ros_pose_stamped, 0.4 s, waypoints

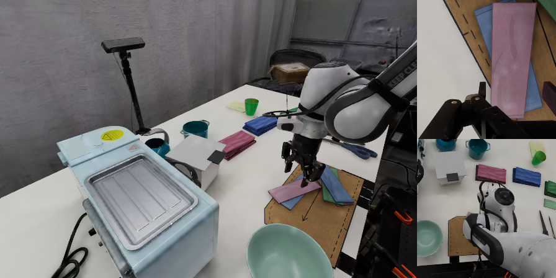R 450 39 63, -2 2 -100, -89 45 3, 68. Camera 347 580 523, 55 -63 -55, -76 -65 0
pose: {position: {x: 0.4503, y: 0.0390, z: 0.0633}, orientation: {x: 0.526, y: -0.850, z: -0.014, w: 0.003}}
gripper: {position: 0.0683}

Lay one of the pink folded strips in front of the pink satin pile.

pose: {position: {x: 0.4512, y: 0.0449, z: 0.0181}, orientation: {x: 0.517, y: -0.856, z: -0.002, w: 0.000}}
gripper: {position: 0.0689}
